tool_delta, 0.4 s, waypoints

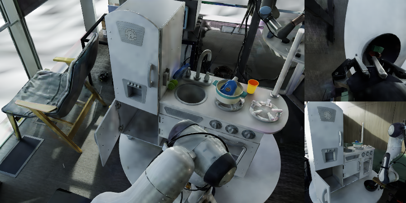R 223 1247 577, 5 98 20, 21 -20 96, 41. Camera 853, 0 69 73, 100 0 0

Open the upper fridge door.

R574584393504499482499
